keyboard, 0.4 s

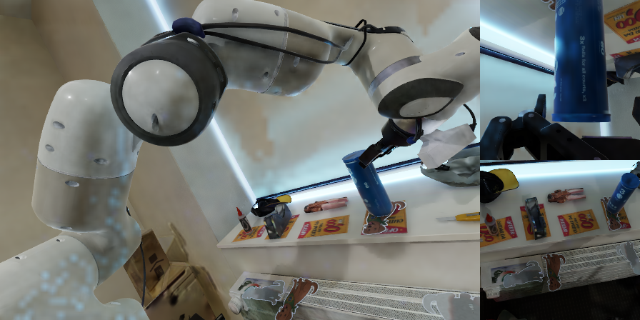R 342 200 579, -18 53 83, -98 -1 -21, 88. Camera 400, -2 4 100, 89 45 0

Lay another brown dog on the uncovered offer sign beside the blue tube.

> a34 f80 s71 k17 e14 j4
